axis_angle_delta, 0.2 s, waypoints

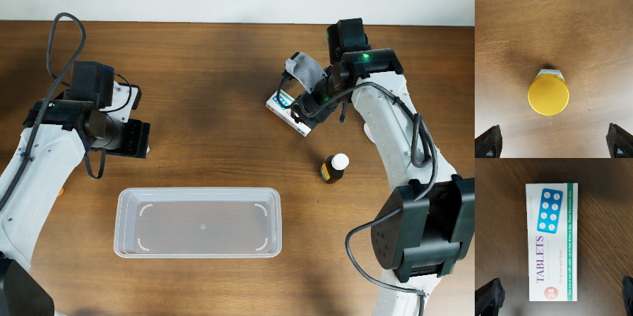R 497 -147 85, 22 24 -95, 77 -64 1, 81. L 398 227 104, 25 -4 -97, -12 -99 1, 73. Camera 152 -1 790, 29 1 -96, 2 -100 0

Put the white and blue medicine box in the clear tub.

right position: 0.1 0.7 -1.2; rotation: 0.73 0.59 0.33 1.2; gripper: 8.2
left position: 0.1 0.6 -0.4; rotation: 0.32 0.65 -0.69 0.5; gripper: 7.3
